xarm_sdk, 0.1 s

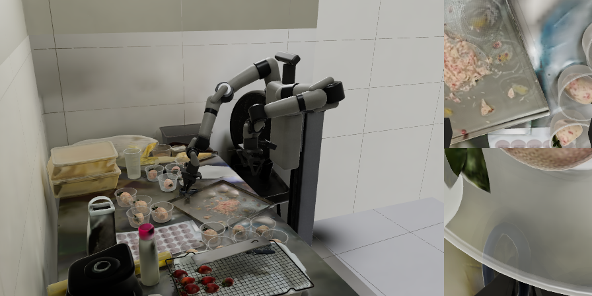R 488 -53 17, 34 -2 -94, -93 14 -34, 10. L 310 289 233, 1 0 -100, 0 100 0, 89. Camera 941 1622 858, -34 -88 -34, -93 36 0
right.set_servo_cartesian([488.3, -53.1, 17.5, -159.8, 1.5, -98.1])
right.set_gripper_position(91)
left.set_servo_cartesian([309.8, 288.8, 233.2, 179.9, 0.4, 179.7])
left.set_gripper_position(843)

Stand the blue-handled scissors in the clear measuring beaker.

right.set_servo_cartesian([488.1, -51.2, 16.5, -159.9, 2.0, -98.1])
right.set_gripper_position(0)
left.set_servo_cartesian([309.9, 288.7, 233.3, 179.9, 0.4, 179.8])
